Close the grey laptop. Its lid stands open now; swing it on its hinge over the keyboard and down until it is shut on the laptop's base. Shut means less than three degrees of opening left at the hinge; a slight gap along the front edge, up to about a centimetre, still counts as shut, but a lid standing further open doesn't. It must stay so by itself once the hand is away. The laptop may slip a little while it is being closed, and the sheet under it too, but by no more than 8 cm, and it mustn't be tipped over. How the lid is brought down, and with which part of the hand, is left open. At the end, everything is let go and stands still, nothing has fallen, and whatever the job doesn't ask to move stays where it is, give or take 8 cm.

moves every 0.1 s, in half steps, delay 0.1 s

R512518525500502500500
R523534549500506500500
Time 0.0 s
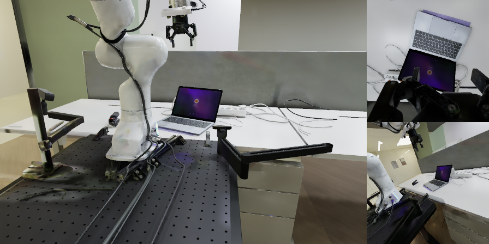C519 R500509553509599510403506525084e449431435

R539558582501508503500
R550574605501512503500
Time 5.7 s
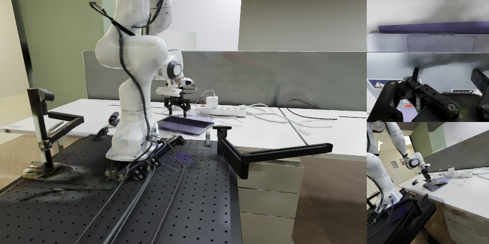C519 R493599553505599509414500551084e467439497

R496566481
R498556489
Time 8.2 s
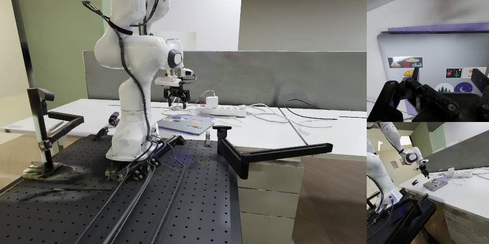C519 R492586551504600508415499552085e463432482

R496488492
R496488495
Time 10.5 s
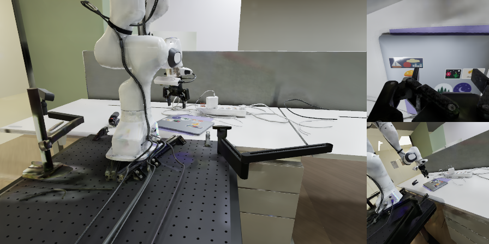C519 R491584551505599509414500551085e462431480

done
